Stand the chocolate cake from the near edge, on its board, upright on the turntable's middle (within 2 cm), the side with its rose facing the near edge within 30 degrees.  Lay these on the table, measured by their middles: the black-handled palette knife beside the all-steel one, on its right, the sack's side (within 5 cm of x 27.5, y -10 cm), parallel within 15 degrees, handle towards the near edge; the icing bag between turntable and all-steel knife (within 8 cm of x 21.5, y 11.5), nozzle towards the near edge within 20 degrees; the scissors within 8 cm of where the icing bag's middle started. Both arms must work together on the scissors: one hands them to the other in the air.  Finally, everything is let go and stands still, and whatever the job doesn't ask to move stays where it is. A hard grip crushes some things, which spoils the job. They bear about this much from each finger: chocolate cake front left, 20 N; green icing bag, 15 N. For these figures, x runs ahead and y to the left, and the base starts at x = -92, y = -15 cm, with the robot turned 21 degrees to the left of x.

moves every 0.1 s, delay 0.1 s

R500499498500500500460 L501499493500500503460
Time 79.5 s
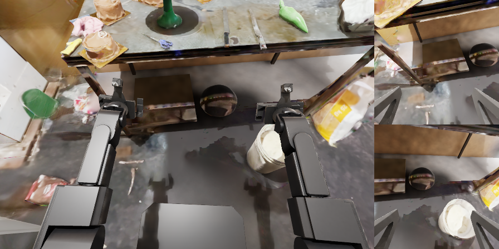C561 R580630345514554583599486493099e580607228 L440630353495552585599514497099e430607234

R497499494499499501460 L503499485499501507460
R496495489498499502460 L508495466498502514460
R496491486498499502480 L513494450497503521476
R497488478497500502500 L518491437496505524492
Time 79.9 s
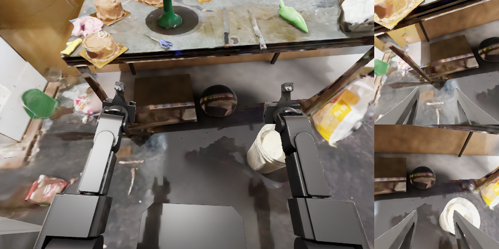C561 R579629344513556582599487493047e580607227 L439629345485552584595530498045e429607228

R497486473496500503500 L519487434496505526500
R497480469496499504500 L516483433498505527500
R497477467496499504500 L517485433497505527500
R499474466497499503500 L517488432495505527500
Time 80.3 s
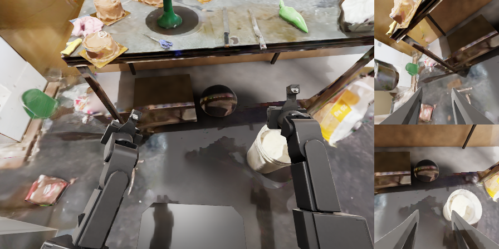C561 R577624334510563577600492494044e579607220 L443625319467545583575566493041e428605208

R497474466497499504500 L517489432495505526500
R498477469497499503500 L516489432496504526500
R498478472497499502500 L516491431495504526500
R499483477498499502500 L515494437494504523500
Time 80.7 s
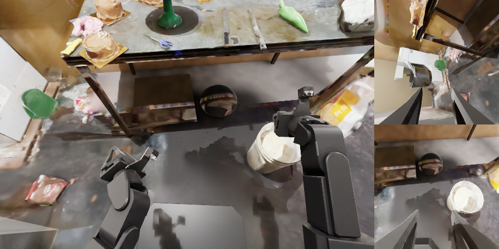C561 R576616322505569573600498495044e580607212 L447619292453531583540591489041e426598188

R499486482499499501500 L513495443494503521500
R500492486 L509496461496503515500
R499493489499500501500 L507500474496502507500
R500497492 L503499487498501504500
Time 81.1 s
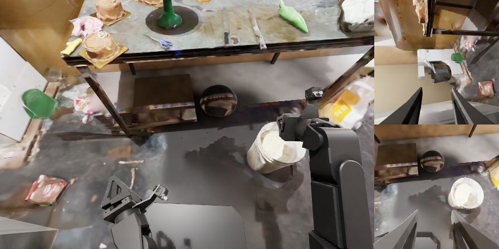C561 R575612317504570571600499496044e580607209 L451617272448521583514598484041e426591174

R500498495 L502501495
R500500496 L501501498
R499501496 L501501498
R500501496 L501501498
R499501496 L501501498
R500500496 L500500498
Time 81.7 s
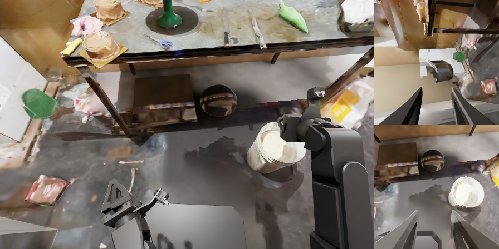C561 R575611316503571571600500495044e580607209 L451616271448520583512598483041e426590173

R500500498
hold
hold
B504502499
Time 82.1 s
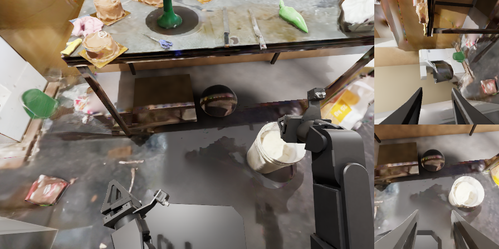C561 R575611315503571571600500495044e580606208 L451616271448521583512598483041e426589173

B509503499
B514504499
B517506499
B519506499
B519507499
